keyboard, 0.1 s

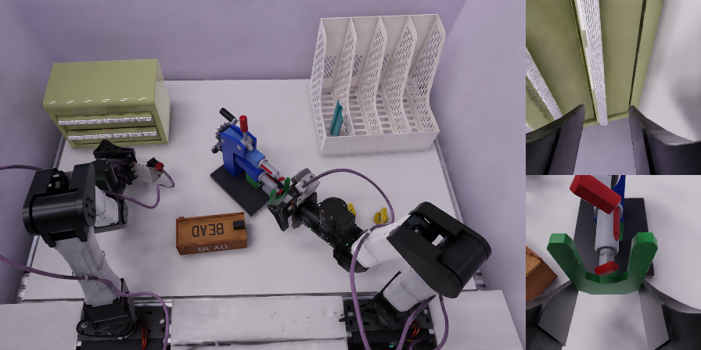R 64 871 442, -68 20 70, 72 0 69, 64. L -398 879 592, -7 25 97, 2 97 -25, 46. Camera 952, 2 86 51, 100 -2 0

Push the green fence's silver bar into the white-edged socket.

R> x22
